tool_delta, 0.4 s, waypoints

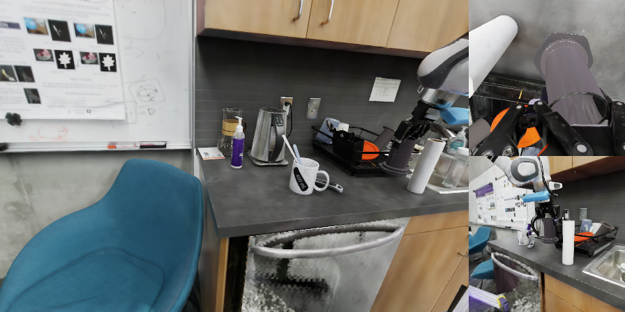R 607 226 751, -9 97 24, -92 1 -38, 62. Camera 408, 3 38 93, 100 -7 0

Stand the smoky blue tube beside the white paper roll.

R515502547499499499460
